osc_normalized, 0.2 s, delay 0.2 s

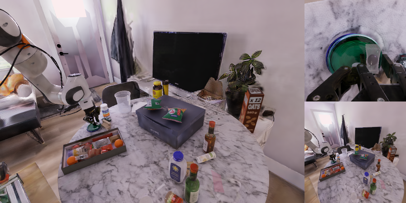R 504 403 24, 13 4 -99, 93 35 14, 32. Camera 150 -427 588, 66 59 -47, 64 -76 -6

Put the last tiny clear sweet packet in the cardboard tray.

[0.006, 0.007, -0.001, 0.001, -0.005, 0.003, 0.35]
